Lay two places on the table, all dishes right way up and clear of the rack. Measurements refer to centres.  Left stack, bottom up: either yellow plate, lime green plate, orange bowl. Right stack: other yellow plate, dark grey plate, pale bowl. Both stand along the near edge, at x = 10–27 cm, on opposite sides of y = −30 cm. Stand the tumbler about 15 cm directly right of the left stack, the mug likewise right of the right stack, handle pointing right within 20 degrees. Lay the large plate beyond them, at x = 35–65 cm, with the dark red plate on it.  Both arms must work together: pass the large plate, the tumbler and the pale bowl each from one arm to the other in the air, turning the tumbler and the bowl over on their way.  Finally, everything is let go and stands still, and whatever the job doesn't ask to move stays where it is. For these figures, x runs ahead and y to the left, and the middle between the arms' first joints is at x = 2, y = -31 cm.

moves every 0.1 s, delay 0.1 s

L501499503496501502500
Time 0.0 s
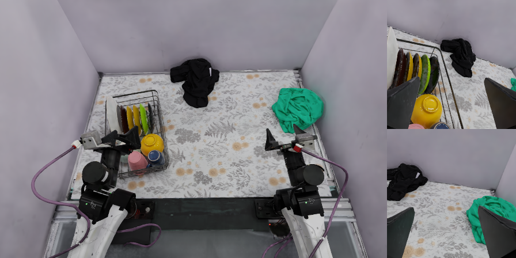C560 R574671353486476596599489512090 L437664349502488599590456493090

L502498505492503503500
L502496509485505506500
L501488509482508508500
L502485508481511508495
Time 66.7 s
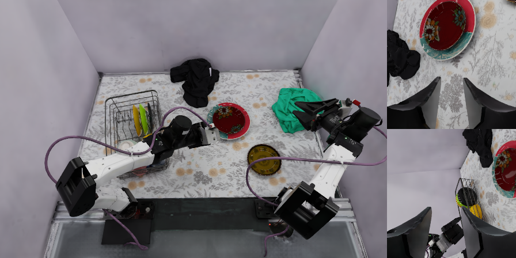C560 R588663369454517587512598488042 L504694362571549550527547416032

L454535490473489503500
L456535490473490503500
L456534490472490502500
L457531490472490501500
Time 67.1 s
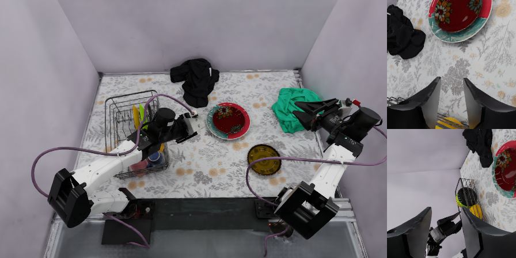C560 R588663369454517587512598488042 L491692366567551555540537416032

L460528490473490500500
L461521491474490498500
L463515493475489496500
L465514493475490495500
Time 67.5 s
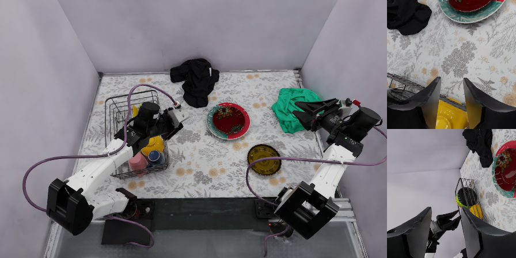C560 R588663369454517587512598488042 L477691369561554558554526420032

L466515493475489494500
L466517493474489493500
L471518491475490493500
L470517493474489491500
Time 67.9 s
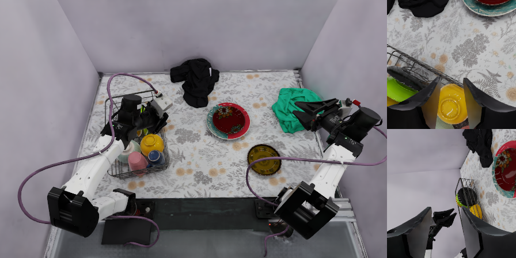C560 R588663369454517587512598488042 L463687373555555563567516428032

L471519494473488490500
L476522494473490490500
L476524495472488488500
L475525495471487486500
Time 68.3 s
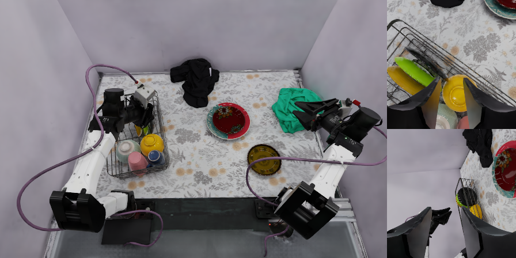C560 R588663369454517587512598488042 L452683377550556566577505437032

L482525493473490487500
L481524495473488486500
L483525495472487483500
L478525499471484481500
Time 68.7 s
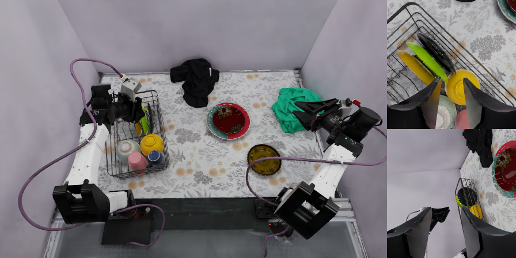C560 R588663369454517587512598488042 L442682380545559568586493449032

L476527501471482479500
L481530499472482478500
L486532498472483477500
L490533498473484477500
